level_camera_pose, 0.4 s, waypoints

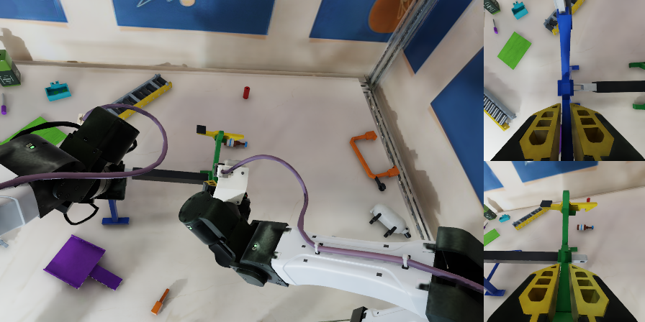R 18 580 306, -14 48 86, 98 17 7, 10. L -198 548 293, -15 86 50, 99 14 6, 10. Camera 699, 10 84 54, 99 -12 0
R505645326486548586598517507010 L451637323485586550599514506010

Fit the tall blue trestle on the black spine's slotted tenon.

R505645327486549586598517507000 L452636323486586549599513505000
